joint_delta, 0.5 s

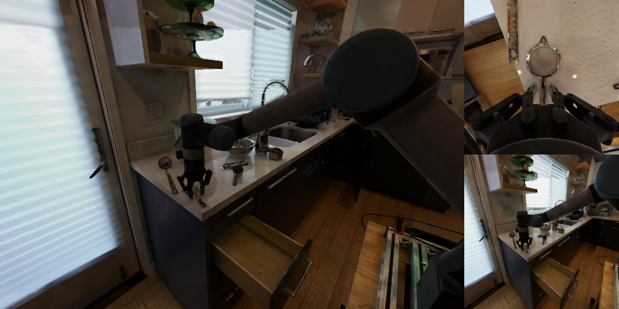R joints -174 -41 68 -118 -90 23, 751 219 24, 1 0 -100, -29 -96 0, 35. Camera 238 585 432, 62 -69 -37, -74 -67 2

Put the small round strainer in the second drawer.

R500504501500500500499
